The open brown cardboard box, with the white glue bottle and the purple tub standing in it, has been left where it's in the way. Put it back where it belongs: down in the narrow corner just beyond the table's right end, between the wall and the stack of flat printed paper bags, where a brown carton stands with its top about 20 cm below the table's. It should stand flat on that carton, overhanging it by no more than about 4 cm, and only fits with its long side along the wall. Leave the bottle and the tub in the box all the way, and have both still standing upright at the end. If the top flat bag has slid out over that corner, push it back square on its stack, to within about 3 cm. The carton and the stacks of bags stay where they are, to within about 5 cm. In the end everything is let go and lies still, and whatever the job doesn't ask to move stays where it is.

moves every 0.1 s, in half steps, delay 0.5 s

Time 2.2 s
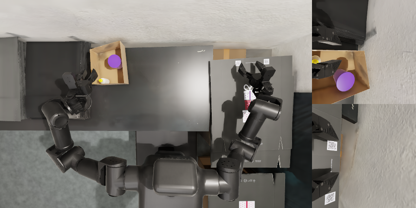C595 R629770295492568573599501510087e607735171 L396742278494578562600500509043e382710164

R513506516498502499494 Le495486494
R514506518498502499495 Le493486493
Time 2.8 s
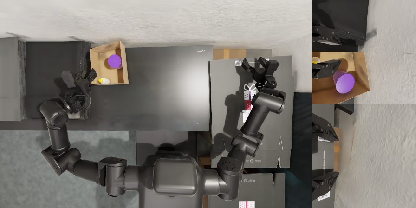C595 R635773302494570571600501507084e609732178 L395743278494579561600501509042e380706163

R509504511498502499500
R505502506
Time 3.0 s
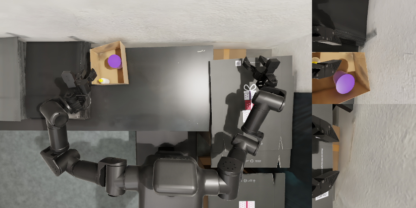C595 R636774303495570571600500507081e609731180 L395743278493579561600501509042e380705163

hold
hold
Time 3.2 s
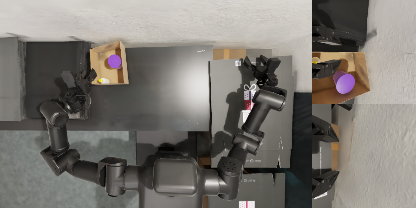C595 R638774304495570571600500506081e609730181 L395743278494579561600501509042e380705163

hold
hold
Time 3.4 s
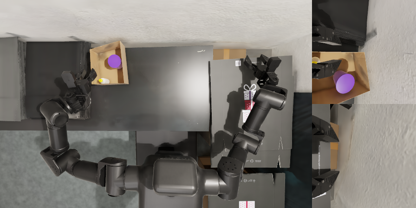C595 R638775305496570571600500506081e609730182 L395743278494579561600501509042e380705163

hold
hold
